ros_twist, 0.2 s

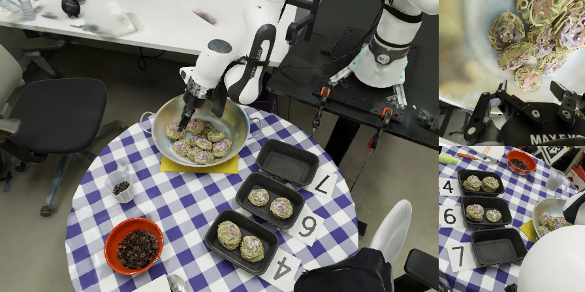R 426 -541 64, 26 -32 -91, 94 31 16, 88. Camera 1042 -60 958, -53 -28 -80, -47 88 0

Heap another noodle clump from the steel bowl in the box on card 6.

twist: {linear: {x: 0.016, y: -0.019, z: -0.053}, angular: {x: 0.00, y: 0.00, z: 0.00}}
gripper: {position: 0.088}
